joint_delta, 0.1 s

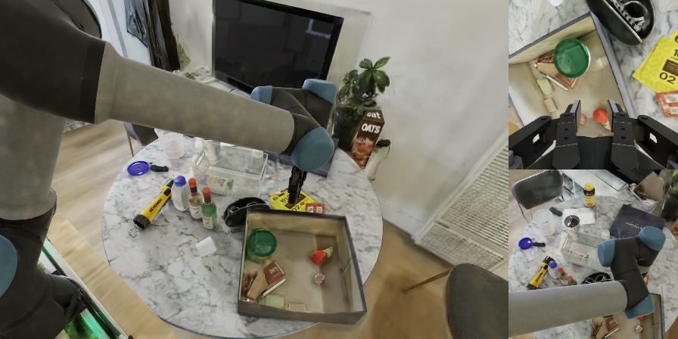R joints -216 -58 83 -105 -102 -137, 567 -307 213, -26 -9 -96, 94 20 -27, 32. Camera 122 -470 729, 60 41 -68, 60 -80 4

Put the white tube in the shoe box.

R618538436585477565500
